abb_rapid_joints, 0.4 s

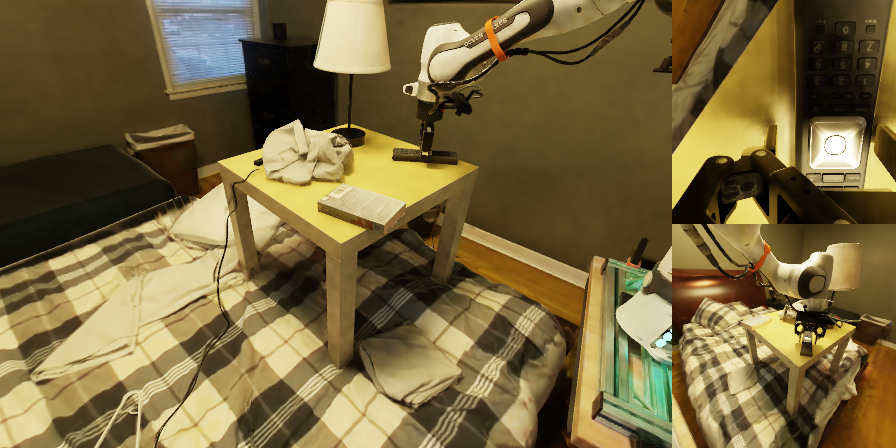R joints -21 20 7 -104 -4 126 -38, 617 -167 12, 0 0 -100, -42 91 0, 71. Camera 274 769 413, 48 -67 -56, -81 -58 0
MoveAbsJ [-20.9,20.4,6.5,-104.3,-3.8,125.7,-38.4], vmax, fine, tool0;
g_MoveTo 71.4;

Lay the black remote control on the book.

MoveAbsJ [-20.9,19.7,6.3,-104.8,-3.7,125.6,-38.5], vmax, fine, tool0;
g_MoveTo 17.8;
